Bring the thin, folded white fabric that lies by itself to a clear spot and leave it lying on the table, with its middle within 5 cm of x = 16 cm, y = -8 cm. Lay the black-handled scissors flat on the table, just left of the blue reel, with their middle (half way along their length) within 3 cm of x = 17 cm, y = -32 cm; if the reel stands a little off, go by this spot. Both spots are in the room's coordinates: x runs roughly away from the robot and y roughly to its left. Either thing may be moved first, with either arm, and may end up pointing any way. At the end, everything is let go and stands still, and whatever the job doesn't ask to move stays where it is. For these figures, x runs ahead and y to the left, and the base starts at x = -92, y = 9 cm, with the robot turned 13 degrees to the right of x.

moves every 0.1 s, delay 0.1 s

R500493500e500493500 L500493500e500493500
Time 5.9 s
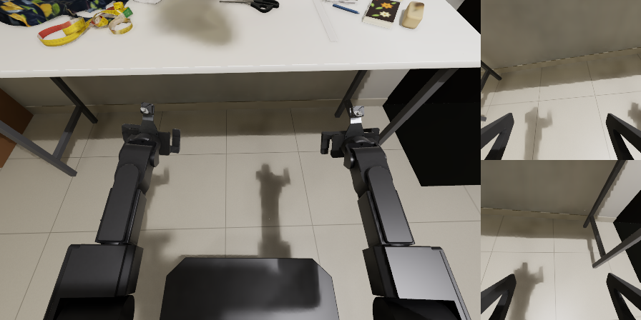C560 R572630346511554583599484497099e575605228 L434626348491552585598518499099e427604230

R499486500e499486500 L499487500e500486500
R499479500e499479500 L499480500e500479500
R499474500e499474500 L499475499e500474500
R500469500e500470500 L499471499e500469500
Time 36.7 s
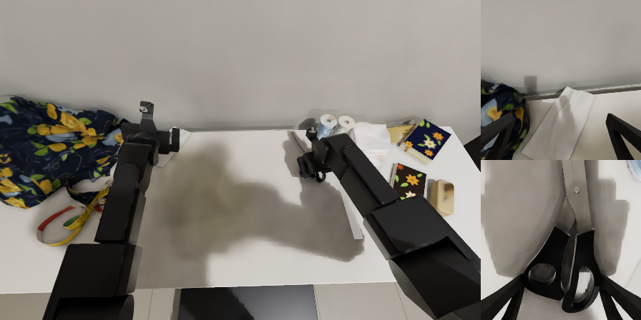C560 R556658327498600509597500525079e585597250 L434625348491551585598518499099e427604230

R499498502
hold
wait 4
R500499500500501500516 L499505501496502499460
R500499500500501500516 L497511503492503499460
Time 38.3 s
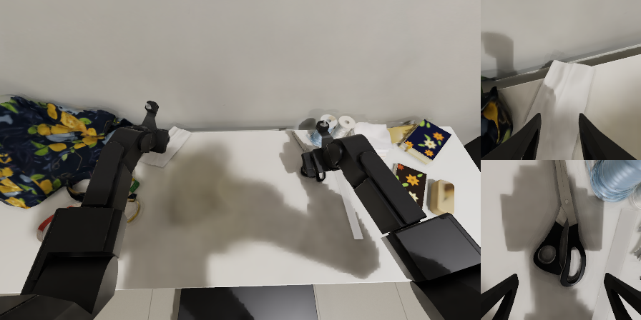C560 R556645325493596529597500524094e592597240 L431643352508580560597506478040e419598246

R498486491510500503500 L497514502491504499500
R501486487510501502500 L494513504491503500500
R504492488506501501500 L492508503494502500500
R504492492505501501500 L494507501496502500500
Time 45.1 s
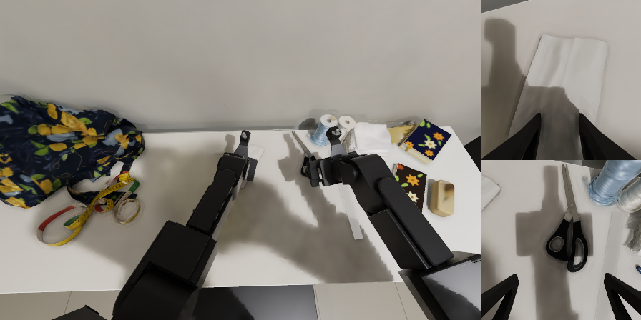C560 R555638320488587547597501524094e595597226 L499657332515586549596500472040e453606242

L498492495
L497480495
L497463494
L497451492503499498500e485500493
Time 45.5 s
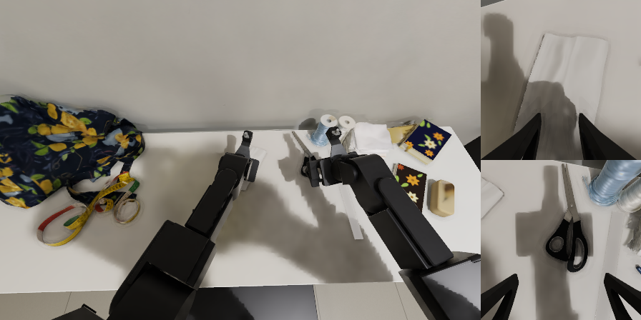C560 R555638320488587547597501524094e595597226 L499654330514588545596500471040e451606241

L491451485505499498500e478501486
L486455477505501499500
L491474481
L500487492
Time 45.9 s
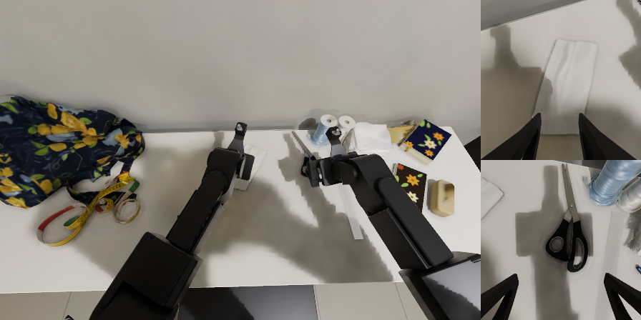C560 R555638320488587547597501524094e595597226 L494639324514587547596500472040e444607237

L502495499
L501496500
L501496500
L501497500
L501497500
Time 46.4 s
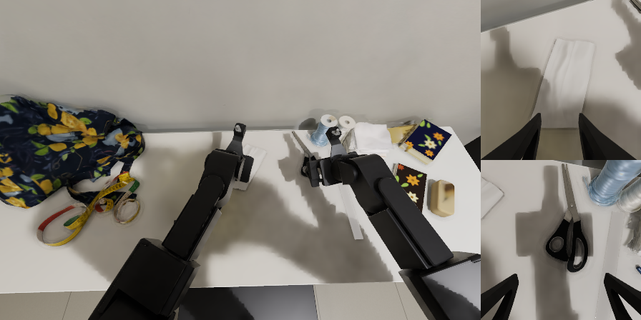C560 R555638320488587547597501524094e595597226 L494637323515586549596500472040e443607235

L502498500
L502498500
hold
hold
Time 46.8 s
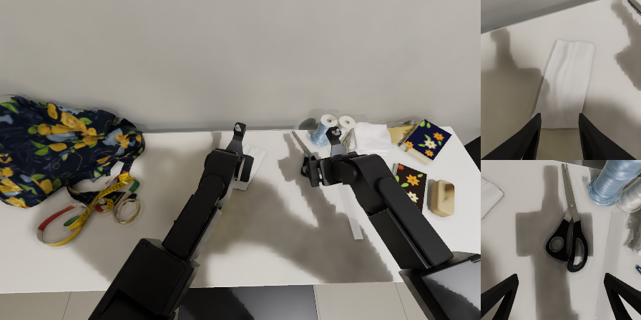C560 R555638320488587547597501524094e595597226 L494637323515586549596500472040e443607235

hold
hold
hold
hold
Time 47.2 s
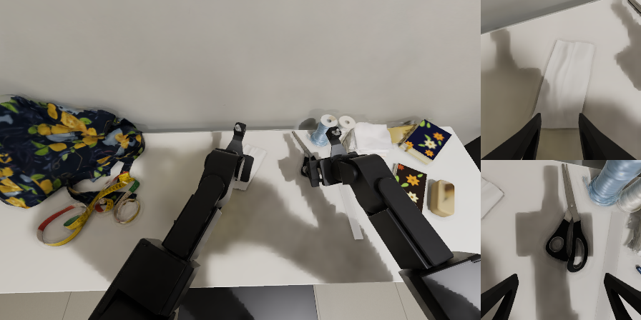C560 R555638320488587547597501524094e595597226 L494637323515586549596500472040e443607235

hold
hold
hold
hold
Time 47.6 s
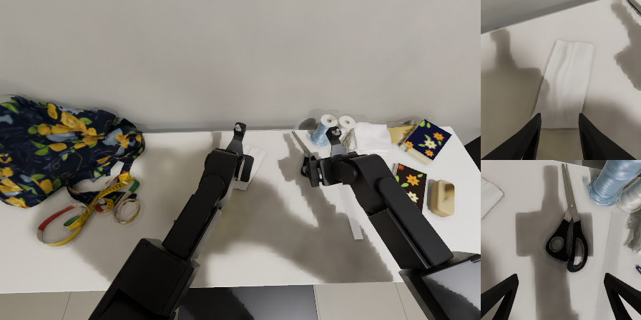C560 R555638320488587547597501524094e595597226 L494637323515586549596500472040e443607235

hold
hold
hold
hold
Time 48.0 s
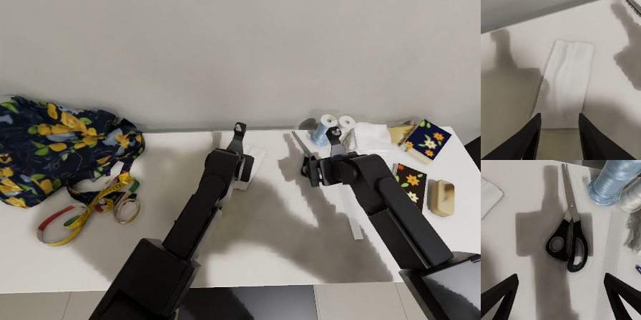C560 R555638320488587547597501524094e595597226 L494636323515586549596500472040e443607235

done
